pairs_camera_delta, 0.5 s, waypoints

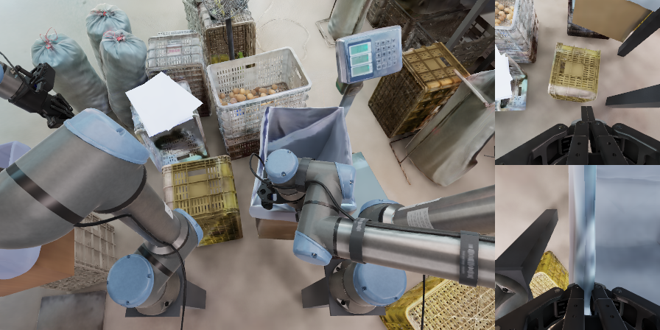R 176 136 893, 33 44 83, 1 -88 47, 5. L -496 -122 845, 47 40 79, 30 76 -57, 1. Camera 1733, -2 -47 -88

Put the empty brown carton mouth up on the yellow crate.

R: position x=-80 y=-99 z=-27 rotation rx=-0.6 ry=-17.1 rz=-32.3 grip=-5 | L: position x=+0 y=+0 z=+0
